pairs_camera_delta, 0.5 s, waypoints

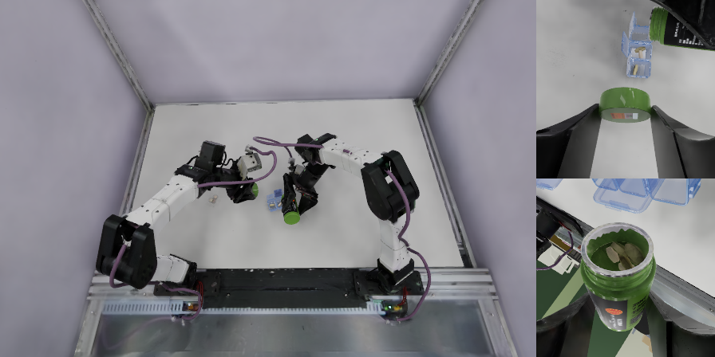R 72 101 933, -52 74 43, 84 36 40, 49. L -54 35 940, 77 11 63, 34 76 -55, 49. Camera 955, -4 -50 -87

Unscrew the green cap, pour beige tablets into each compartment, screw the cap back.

R: position x=+1 y=+2 z=+4 rotation rx=-2.6 ry=+0.8 rz=-0.6 grip=-43 | L: position x=+0 y=+0 z=+0 rotation rx=+0.1 ry=+0.0 rz=+0.0 grip=-42
